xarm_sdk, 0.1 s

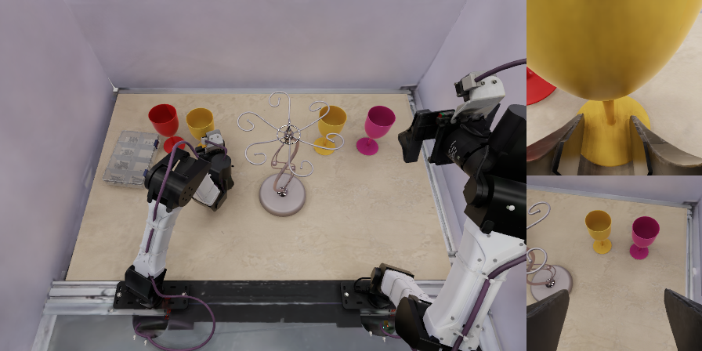R 226 -308 446, 91 15 -38, 16 -99 0, 88. L 479 197 23, 91 40 -9, 40 -92 -4, 40. Camera -165 5 968, 49 0 -87, 0 -100 0
right.set_servo_cartesian([226.2, -308.4, 446.5, -179.3, -67.7, 8.7])
right.set_gripper_position(838)
left.set_servo_cartesian([478.6, 197.2, 23.2, -153.9, -84.3, -2.3])
left.set_gripper_position(378)

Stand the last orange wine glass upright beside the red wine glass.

right.set_servo_cartesian([226.2, -308.3, 446.6, -179.4, -67.7, 8.9])
right.set_gripper_position(848)
left.set_servo_cartesian([433.0, 185.1, 39.8, -157.0, -79.7, 1.9])
left.set_gripper_position(383)
